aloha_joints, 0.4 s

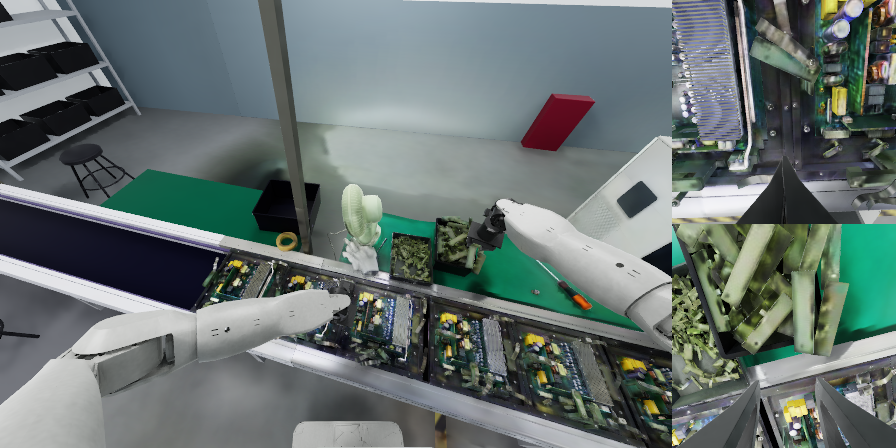R joints -47 -53 62 70 -130 -39 -59, 660 -451 217, 16 -10 -98, -50 -87 0, 40. L joints 44 36 -89 -97 112 33 -59, 444 43 106, 16 -5 -99, -31 -95 0, 0. Torso joints -92. Base. Camera 159 58 914, 66 0 -75, 0 -100 0
[0.776, 0.631, -1.550, -1.689, 1.962, 0.573, -1.030, 0.00, -0.815, -0.922, 1.074, 1.224, -2.269, -0.689, -1.035, 0.44, -0.092, 0.000, 0.000, 0.000]

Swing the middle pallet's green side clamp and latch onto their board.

[0.776, 0.631, -1.550, -1.689, 1.962, 0.573, -1.030, 0.00, -0.815, -0.922, 1.074, 1.224, -2.269, -0.689, -1.035, 0.45, -0.092, 0.020, 0.000, 0.017]
